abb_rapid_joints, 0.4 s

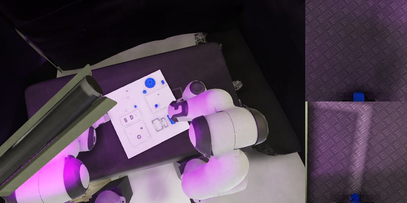R joints -10 19 -2 -155 5 174 21, 381 -332 28, 0 0 -100, 13 -99 0, 11. L joints -1 21 -4 -150 9 171 24, 416 203 25, 0 0 -100, 14 -99 0, 9. Camera 194 -61 1257, 20 -7 -98, -32 -95 0
T_ROB_R: MoveAbsJ [-9.7,18.6,-1.6,-155.4,4.9,173.8,21.4], vmax, fine, tool0;
T_ROB_R: g_MoveTo 11.5;
T_ROB_L: MoveAbsJ [-1.2,21.4,-3.6,-149.8,9.2,171.0,23.9], vmax, fine, tool0;
T_ROB_L: g_MoveTo 8.7;

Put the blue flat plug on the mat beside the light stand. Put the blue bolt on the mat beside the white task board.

T_ROB_R: MoveAbsJ [-9.7,18.4,-1.6,-155.4,5.0,173.7,21.3], vmax, fine, tool0;
T_ROB_R: g_MoveTo 27.4;
T_ROB_L: g_MoveTo 0.0;
